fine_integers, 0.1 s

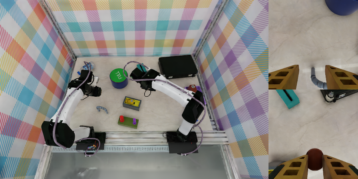R 299 -97 208, 49 -22 -84, -30 -95 7, 18. L 271 273 168, 37 -5 -93, -12 -99 1, 37. Camera -172 1 967, 50 1 -87, -1 -100 -1
29900,-9717,20806,28453,-4143,8090,1811,27068,27266,16822,30516,-1886,5831,3706

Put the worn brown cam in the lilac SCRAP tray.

29656,-13136,22997,28584,-3480,8080,0,27075,27284,16809,30515,-1887,5832,3760
